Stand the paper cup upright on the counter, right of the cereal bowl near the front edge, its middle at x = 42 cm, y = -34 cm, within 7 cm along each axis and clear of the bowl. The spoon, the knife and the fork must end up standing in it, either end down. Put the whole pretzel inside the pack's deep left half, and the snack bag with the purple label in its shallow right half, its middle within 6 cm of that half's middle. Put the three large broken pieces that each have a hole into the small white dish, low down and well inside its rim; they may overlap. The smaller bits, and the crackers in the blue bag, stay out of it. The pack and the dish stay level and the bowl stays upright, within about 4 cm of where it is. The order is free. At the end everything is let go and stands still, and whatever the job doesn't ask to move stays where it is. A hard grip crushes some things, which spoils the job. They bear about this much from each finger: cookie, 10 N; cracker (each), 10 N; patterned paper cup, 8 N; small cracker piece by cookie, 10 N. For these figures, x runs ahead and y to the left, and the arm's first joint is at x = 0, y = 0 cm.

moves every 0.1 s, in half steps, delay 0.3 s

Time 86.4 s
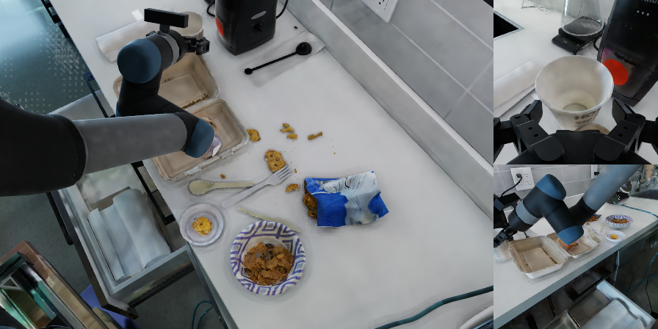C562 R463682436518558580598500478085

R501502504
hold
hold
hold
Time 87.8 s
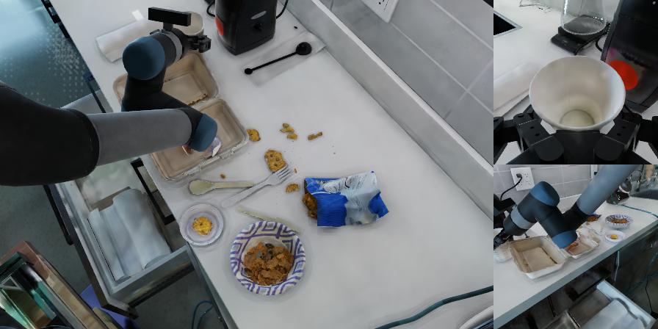C562 R464685440518557580598500478080

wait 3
R500488500
R500480500
R500462500
R500446500
R500430502
R500418502
R501388502500516500500
R502364500500534500500
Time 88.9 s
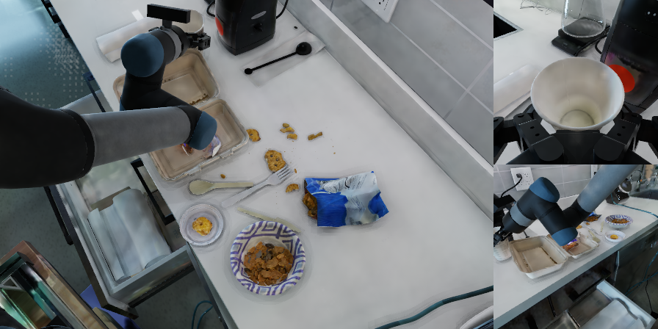C562 R464683440518558580598500478080

R504340501500550500500
R502326500502560500500
R500362500502548500500
R498402501502534499500
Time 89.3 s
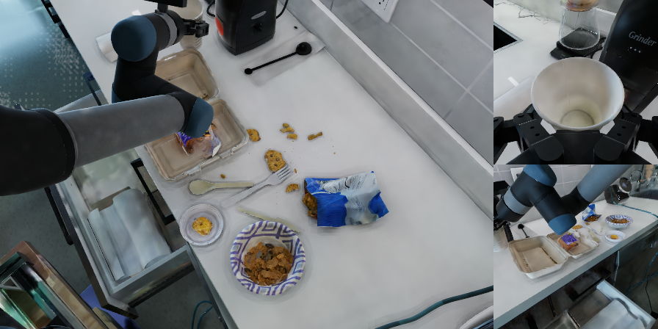C562 R464670440523558578596500472080

R496440501502518499500
R495466503500510498500
R497482503
R497488503
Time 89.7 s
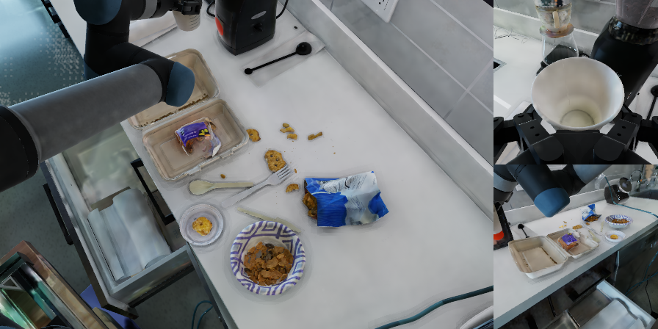C562 R465654440538558572588500453080

R497492503
R498496501
hold
hold
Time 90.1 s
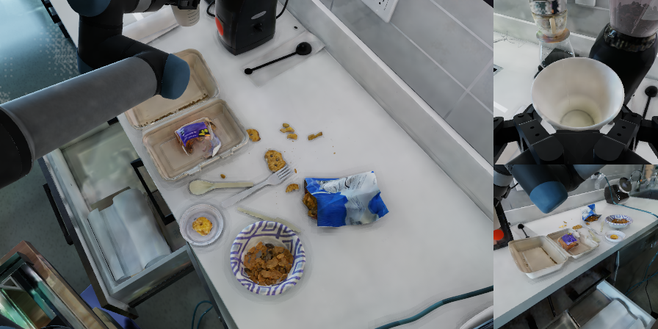C562 R465651440541558571587499450080

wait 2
R512502493
R543504473500504502500
R590506439500510502500
R648510395500518502500
R701514346498526501500
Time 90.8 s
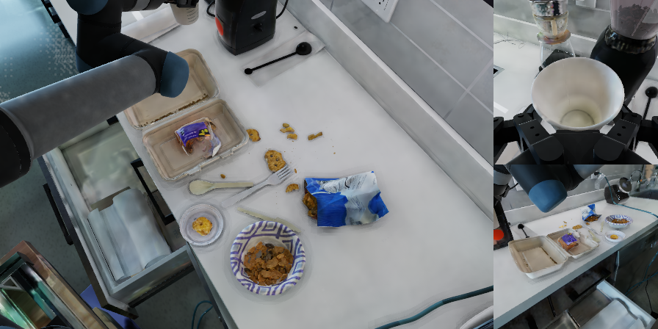C562 R464650440541557571587500450080

R670512366498522500500
R697516327498528500500
R718518283498534500500
R677516316500528500500
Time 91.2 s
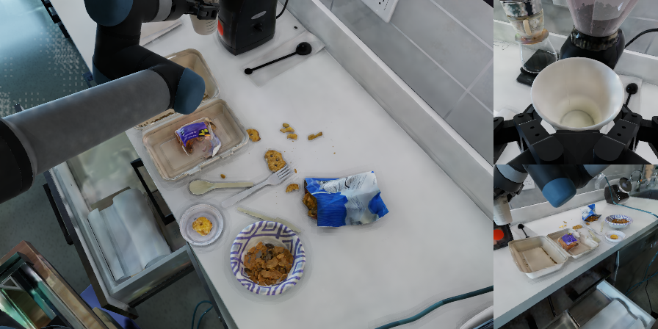C562 R480651430545558568584500445080

R696520265500534502500
R641516320500526502500
R659520264498534501500
R618516316498526500500
